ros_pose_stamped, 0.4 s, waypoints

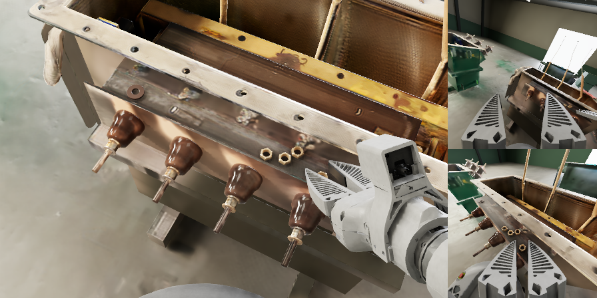R 539 -151 835, 63 31 -71, 44 -90 -1, 28. L 353 263 976, 93 0 -37, 13 -94 32, 119. Camera 246 -39 1433, 47 5 -88, 10 -100 0
right_pose: {position: {x: 0.5391, y: -0.1509, z: 0.8346}, orientation: {x: -0.900, y: -0.206, z: -0.373, w: 0.089}}
right_gripper: {position: 0.0279}
left_pose: {position: {x: 0.3530, y: 0.2625, z: 0.9756}, orientation: {x: 0.816, y: 0.147, z: 0.551, w: 0.097}}
left_gripper: {position: 0.1193}

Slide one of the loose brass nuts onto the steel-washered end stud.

right_pose: {position: {x: 0.5392, y: -0.1531, z: 0.8333}, orientation: {x: -0.899, y: -0.207, z: -0.376, w: 0.087}}
right_gripper: {position: 0.0220}
